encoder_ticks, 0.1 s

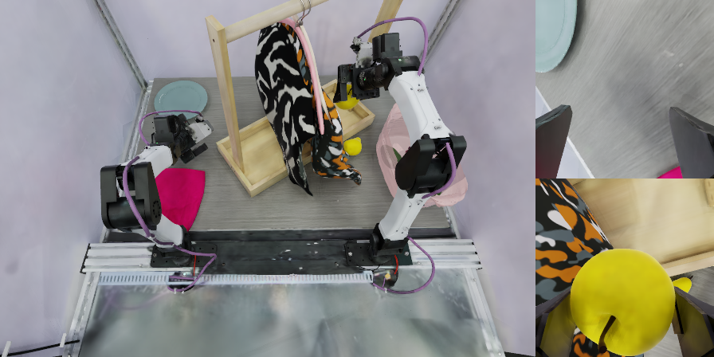R joints 5 106 107 -53 -16 -2, 450 -216 225, 57 33 -75, 29 -94 -19, 77. L joints 5 87 44 1 11 60, 395 339 75, 74 -12 -66, -61 -55 -57, 85. Camera -193 33 902, 46 1 -89, 0 -100 -1
2104,3250,3267,1445,1870,2024,77,2110,3038,2546,2058,2174,2732,85

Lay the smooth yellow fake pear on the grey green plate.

2082,3190,3228,1411,1847,1984,36,2117,2976,2547,2009,2229,2687,86
